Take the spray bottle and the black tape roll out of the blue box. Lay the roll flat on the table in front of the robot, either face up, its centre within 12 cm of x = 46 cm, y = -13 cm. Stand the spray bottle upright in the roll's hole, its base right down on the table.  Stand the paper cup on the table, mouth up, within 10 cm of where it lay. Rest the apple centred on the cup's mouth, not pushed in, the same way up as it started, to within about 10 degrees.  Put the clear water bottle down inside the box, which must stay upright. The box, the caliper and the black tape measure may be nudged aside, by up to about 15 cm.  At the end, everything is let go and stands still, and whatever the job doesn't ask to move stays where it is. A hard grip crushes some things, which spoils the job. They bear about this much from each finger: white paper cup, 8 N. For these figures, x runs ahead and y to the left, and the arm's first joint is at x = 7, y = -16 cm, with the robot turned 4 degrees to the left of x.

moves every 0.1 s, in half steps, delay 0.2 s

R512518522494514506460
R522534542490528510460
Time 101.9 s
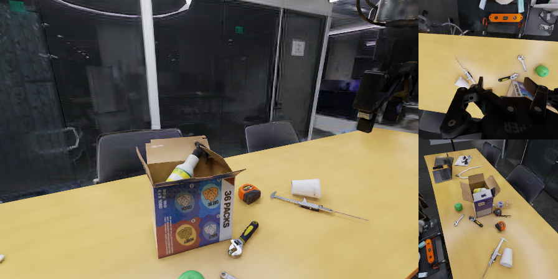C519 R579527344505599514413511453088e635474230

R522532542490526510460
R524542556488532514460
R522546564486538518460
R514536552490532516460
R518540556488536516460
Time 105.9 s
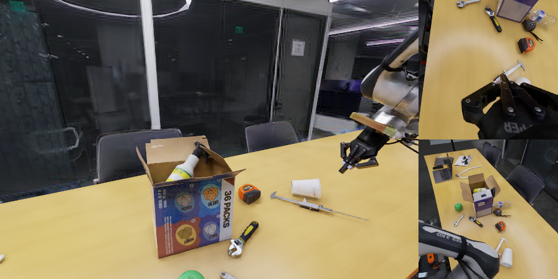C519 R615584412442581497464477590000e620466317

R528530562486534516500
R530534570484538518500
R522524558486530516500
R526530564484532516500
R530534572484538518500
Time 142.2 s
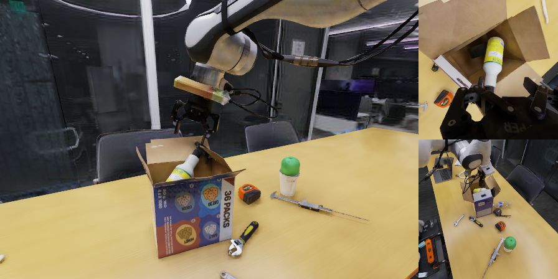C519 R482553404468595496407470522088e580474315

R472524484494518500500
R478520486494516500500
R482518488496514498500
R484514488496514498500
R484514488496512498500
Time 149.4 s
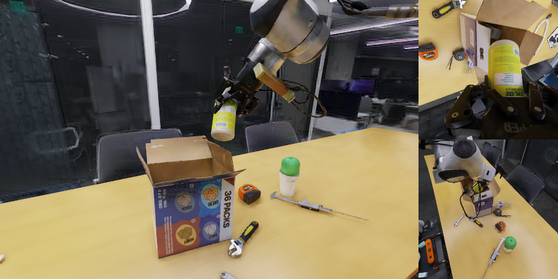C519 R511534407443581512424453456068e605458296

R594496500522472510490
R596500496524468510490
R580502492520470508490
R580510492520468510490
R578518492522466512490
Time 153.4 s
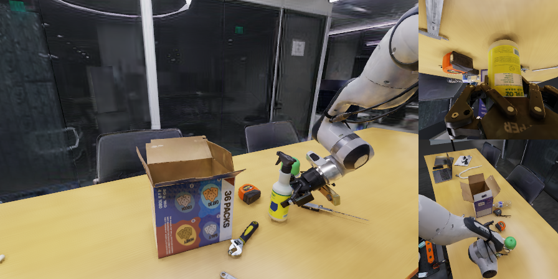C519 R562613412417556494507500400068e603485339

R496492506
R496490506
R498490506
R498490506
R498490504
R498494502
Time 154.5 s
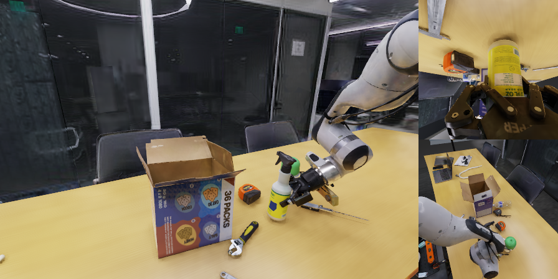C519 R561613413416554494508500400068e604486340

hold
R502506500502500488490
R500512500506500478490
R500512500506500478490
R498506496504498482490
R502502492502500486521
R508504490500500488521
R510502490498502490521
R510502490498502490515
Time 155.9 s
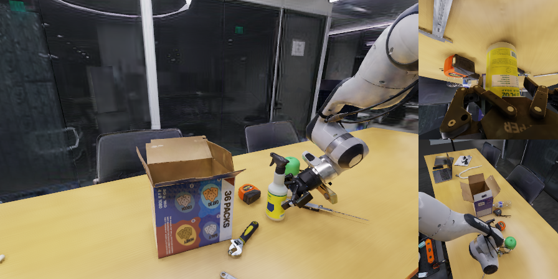C519 R561615413421562495508502400088e601485339

hold
hold
hold
hold
hold
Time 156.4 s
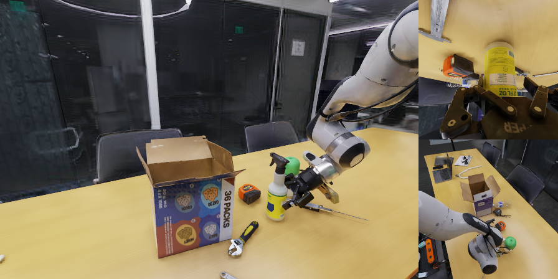C519 R561615413422562495508501400088e602484337

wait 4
R536472506
R574442508
R598406510
R606374510
R588350504500500506500
R566338496500500506500
R538332488
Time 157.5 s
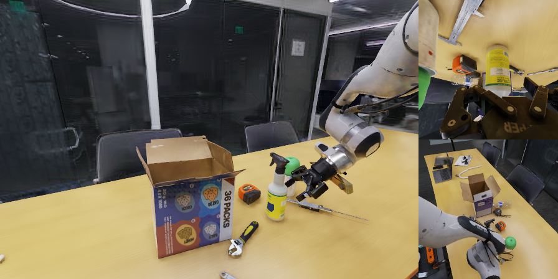C519 R575605415423564495508502400088e606479334

R520330484498500502500
R486338482500500494500
R458346482500500486500
R430380484500498480500
R414414488502498476500
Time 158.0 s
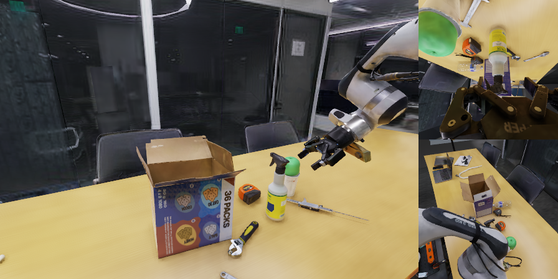C519 R582576417424565495508502400088e612468321

R408444492502500476500
R434472494502500482500
R438480496502502480500
R438480500502502478500
R428472504502502476500
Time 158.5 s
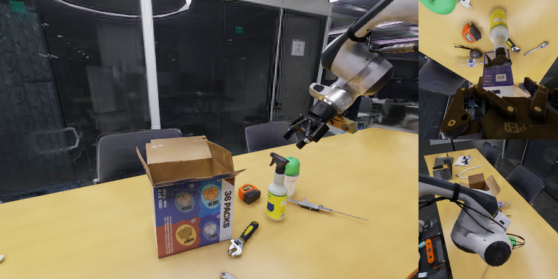C519 R567560416434575495510502401088e611462309

R436472504502502482500
R432468508504500482500
R430470512504502480500
R424468514504502476500
R436474512502502480500
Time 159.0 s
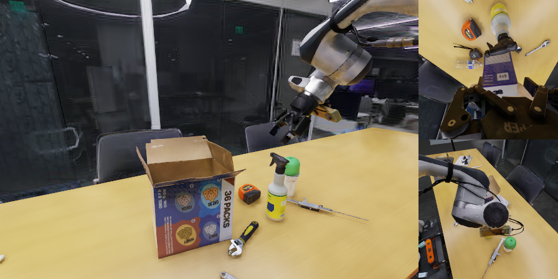C519 R554556416444583495510501401088e608461306

R430476512502500480500
R426480512502500480500
R418482516502500478500
R430490516502500482500
R426496514502502482500
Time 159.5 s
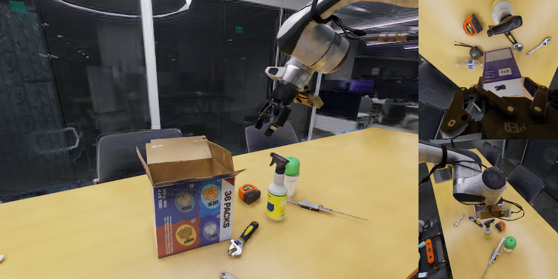C519 R543551415455589496510501401088e605461305

R422500510500502480500
R414500508500502478500
R428502508500500482500
R424506500500500484478
R424510496498500482478
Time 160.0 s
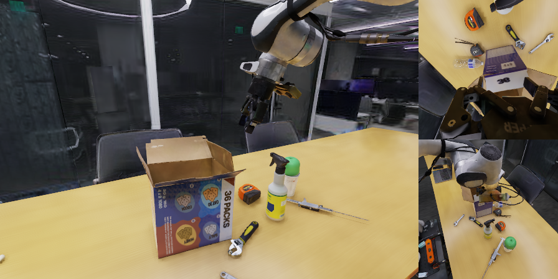C519 R527548415467594499510502401088e598463308

R416510490498500480480
R432508492496500484489
R428514490496500484500
R428518488496500484500
R420522484498500484500
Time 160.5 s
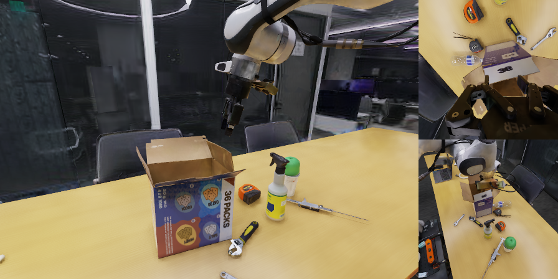C519 R513548412475597500511503401066e592466310

R434520486498500486500
R432524482498500488500
R432528478498500486500
R424532474496500486500
R438526480496500488500
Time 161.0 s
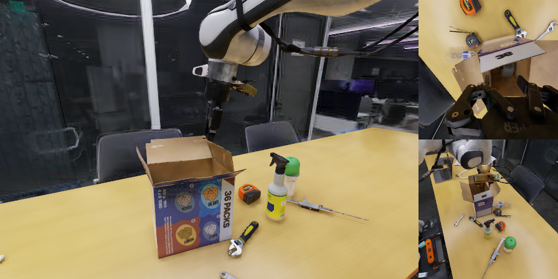C519 R499551407483599501511503401066e584470312

R434528480498500488500
R432530480498500488500
R428532476498500486500
R438528480498502488500
R442526484498502490500
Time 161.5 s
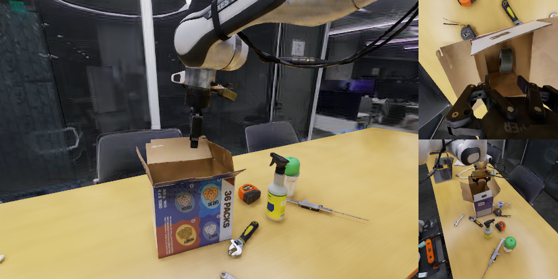C519 R486555401489599501512502401066e576475314

R452524488498502490500
R458522490498500490500
R464520492498500492500
R468518494496500492500
R476516496496502494500
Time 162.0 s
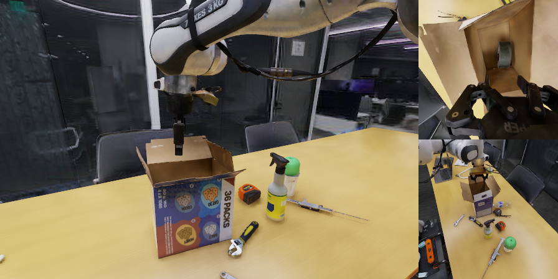C519 R476559397494600501512502401066e569481315

R478514496496502494500
R482512496498500494500
R482512494498500494500
R482512494498500494500
R486512496498500494500
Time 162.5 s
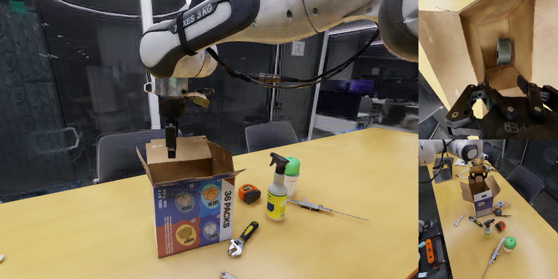C519 R472560396496600501512502401066e566484316

R492512498
R496510500
R498510500
R500508500
R500508500
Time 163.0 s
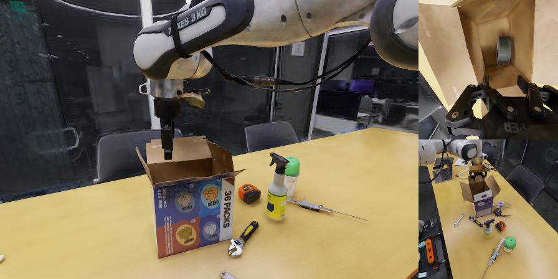C519 R470561395497600502512502401066e564486316

R500508500
R498506502
R500504502
hold
hold
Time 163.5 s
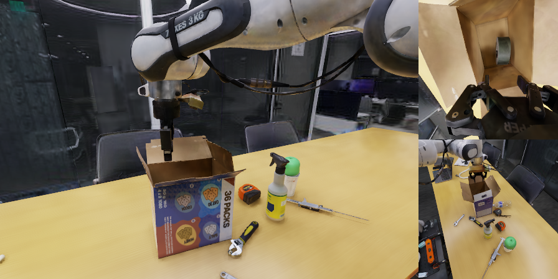C519 R470562395499600501512501401066e563488317

hold
hold
hold
hold
hold
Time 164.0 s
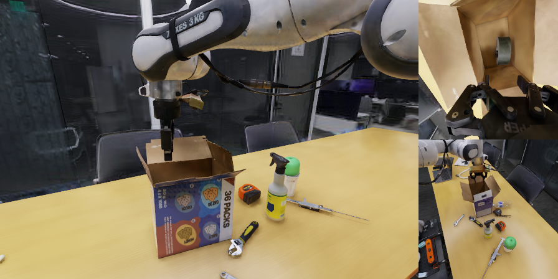C519 R470562395499600500512501401066e563489318

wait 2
R504528490494500500500
R504556482488502498500
R504582476482502498500
R504600476482502496500
R502606478482502496500
R498592480484502498500
R496588480484502498500
R494588482486502498500
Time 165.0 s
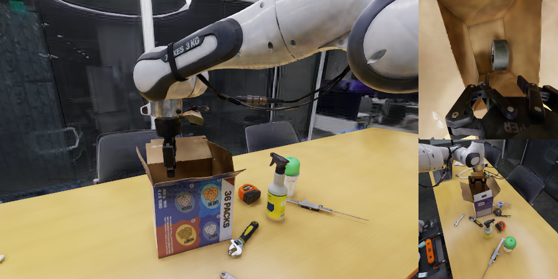C519 R472577392504600493511493401066e561493320

R492578486488502500500
R490580488488502500500
R488578490490502502500
R486572492492502504500
R482554496494502506500
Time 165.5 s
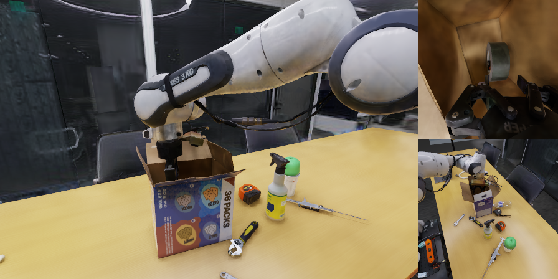C519 R474592389510599487511486402066e558499322

R480544498496504508500
R480538498496504508500
R482534498496502508500
R482534498498502508500
R482532496498502508500
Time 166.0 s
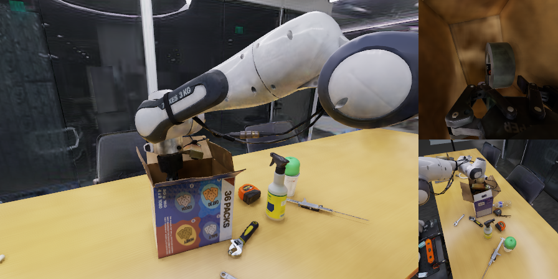C519 R475602388511598484510483402066e557503324

R482530496498502508500
R486528496498502508500
R486528496498502508500
R488528494498502508500
R488522496498502508500
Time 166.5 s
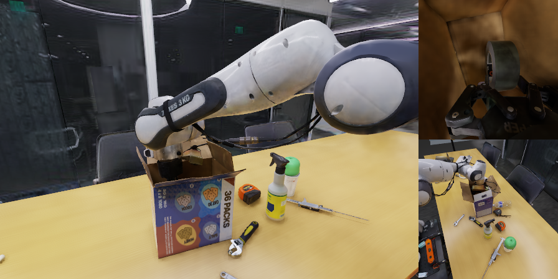C519 R474606387511598484510483402066e556505324

R490516496498502508500
R490512496498502506500
R490508496498502508500
R490508496498502508500
R490508496498502506500
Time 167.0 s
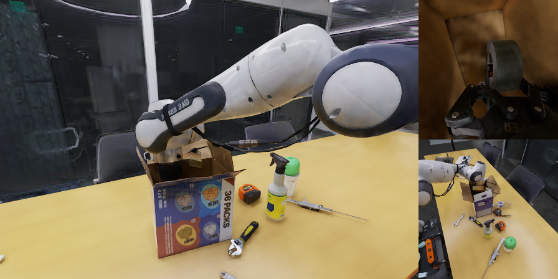C519 R474608387511598484510483402066e556506325

R494508496498502506500
R496504498
hold
hold
R502496500
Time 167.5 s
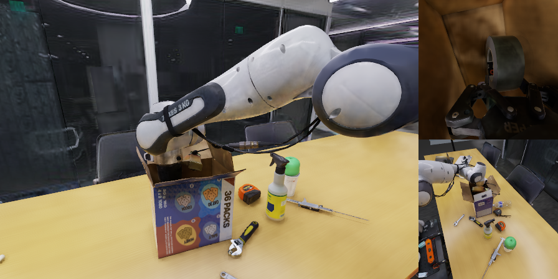C519 R472609387508598483509483402066e556506325

R502496500
R504496500
R504496500
R504496500
R504496500
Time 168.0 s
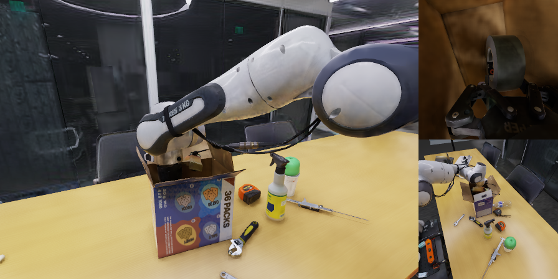C519 R472610387507598483510483402066e556506325

hold
hold
hold
hold
hold
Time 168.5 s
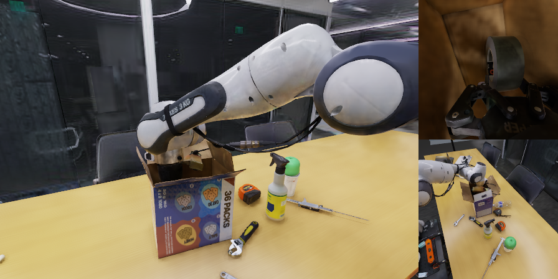C519 R473609387507598483510483402066e556505325

R500500498500500498460
R500498498500500498460
R500498498500500498460
R500498500500500498460
R498474502500500498460
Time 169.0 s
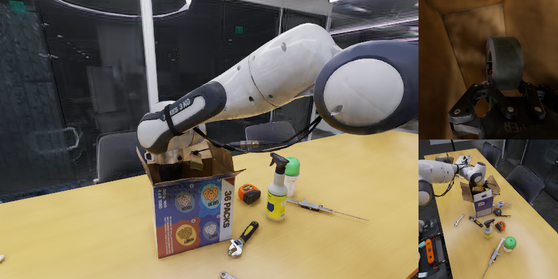C519 R473609387507598483510483402054e556505325

R496450506500500498460
R494420510
R492394512502500502460
R488364520508500506460
R488342524512500510460
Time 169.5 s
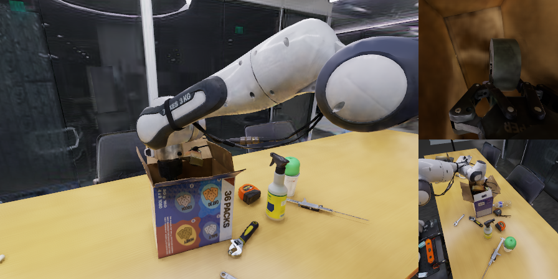C519 R473604387507598483510482402050e557503324

R492328526516500512460
R498324526518500512490
R514328518512506510490
R532334512506512510490
R558344500494522508490
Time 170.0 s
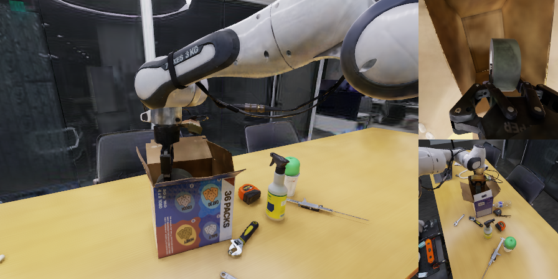C519 R469580391499599489511490401050e561494321

R576350490484532510490
R588356480474540512490
R594360472470544514490
R598364468468546514490
R600368464466548514490
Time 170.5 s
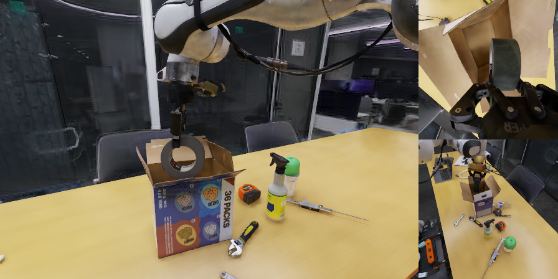C519 R479549392489598485498485401050e573480317

R596392466470542512490
R592416470474538510490
R588436472476534508490
R564458476482526504490
R566472480482522504490
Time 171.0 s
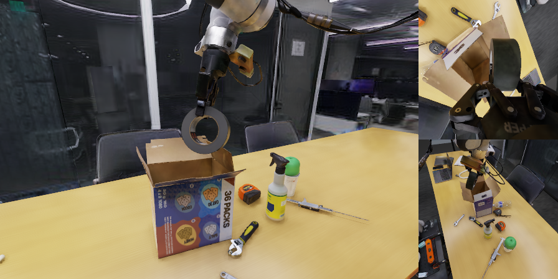C519 R497529388475593472477466409050e587469312

R572480482484522504490
R584484484482524506490
R570484488486520504490
R574490488488518504490
R574498488488516504490
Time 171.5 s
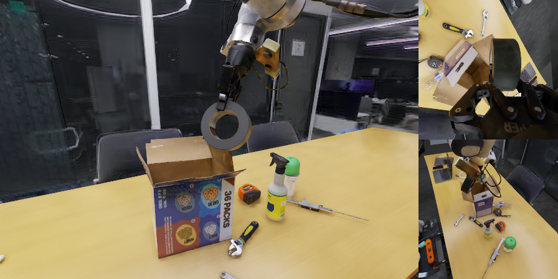C519 R511526386468588466468456416050e596464307

R580506486488516506490
R564504490492512506490
R564512490492514506490
R562520488492514508490
R566530488490516508490
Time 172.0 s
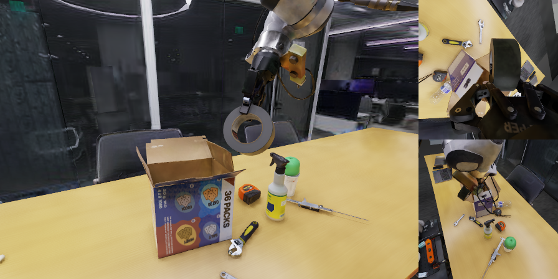C519 R526530385463585462461449423050e603461303

R552522494494514508490
R546532494494516508490
R542540494494516508490
R544550490494518508490
R534538494496514506490
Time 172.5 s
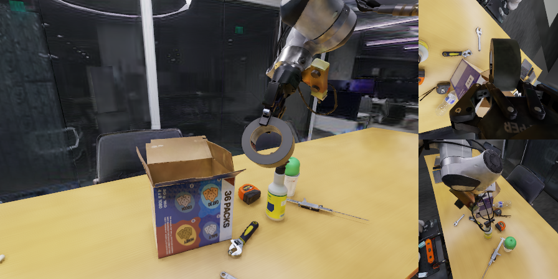C519 R538538382458581459456442431050e608459299

R530542492496514506490
R526546492496516506490
R528556490494516506490
R522544494496514506490
R526546496496514506490
